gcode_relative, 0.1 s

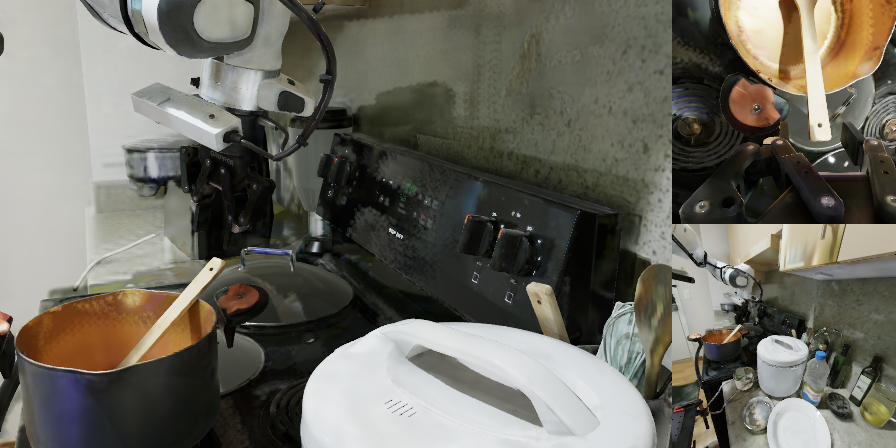R 477 393 277, -15 20 -97, -55 79 25, 50. Camera 369 -399 494, 31 92 -25, 95 -32 0

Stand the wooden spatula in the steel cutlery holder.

G91 G1 X1.1 Y3.4 Z-0.1 A0.1 B0.0 C0.3 S49.6
